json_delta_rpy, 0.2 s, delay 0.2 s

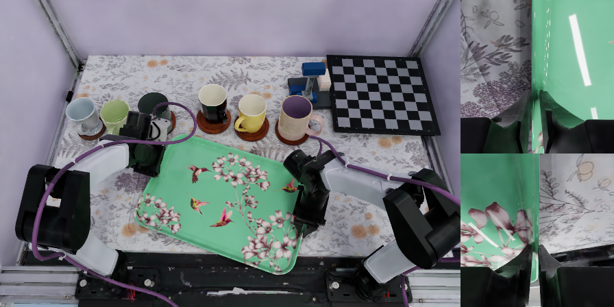R 136 -159 23, -10 2 -99, -33 -94 1, 8. L 309 246 29, 40 -14 -90, -33 -94 0, 8. Camera -176 4 948, 51 3 -86, 1 -100 -2

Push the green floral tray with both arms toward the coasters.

{"right": {"position": {"x": 6.1, "y": 7.6, "z": 0.1}, "rotation": {"roll": -0.1, "pitch": 0.2, "yaw": 2.1}, "grip": 0.00}, "left": {"position": {"x": -9.4, "y": 13.2, "z": -0.5}, "rotation": {"roll": -0.1, "pitch": -0.3, "yaw": 2.0}, "grip": 0.00}}
